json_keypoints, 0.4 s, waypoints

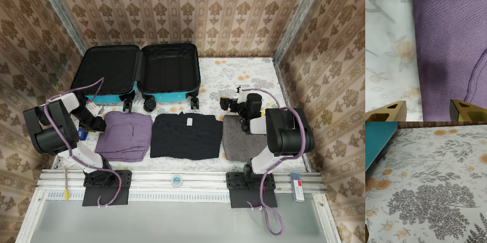R 383 -259 91, 89 24 -39, 21 -97 -13, 93. L 224 394 36, -1 -6 -100, -4 -100 6, 34. Camera -189 -40 855, 50 3 -87, 2 -100 -2
{"right": {"points": [276.4, -287.9, 138.4, 371.0, -204.0, 98.4, 394.6, -313.6, 84.0]}, "left": {"points": [225.8, 400.8, 156.1, 223.3, 367.2, 37.7, 225.5, 421.1, 34.7]}}

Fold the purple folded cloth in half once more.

{"right": {"points": [276.4, -287.9, 138.5, 371.0, -204.0, 98.5, 394.6, -313.6, 84.1]}, "left": {"points": [227.1, 401.3, 135.6, 224.9, 368.0, 17.3, 227.0, 421.0, 14.3]}}
